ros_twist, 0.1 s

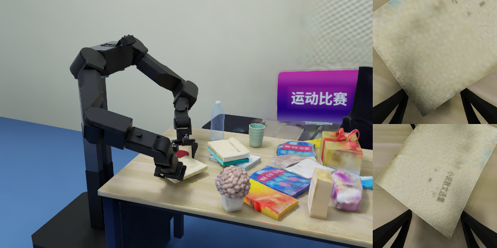R 427 -292 42, -4 59 -80, 100 3 -3, 75. L 409 -108 41, 16 -29 -94, -88 -47 0, 77. Camera 977 -1674 820, -31 88 -34, 94 34 0

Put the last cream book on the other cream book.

right_twist: {linear: {x: 0.020, y: 0.010, z: 0.054}, angular: {x: -0.01, y: 0.04, z: -0.20}}
right_gripper: {position: 0.073}
left_twist: {linear: {x: 0.052, y: 0.011, z: 0.060}, angular: {x: 0.01, y: -0.02, z: -0.21}}
left_gripper: {position: 0.074}
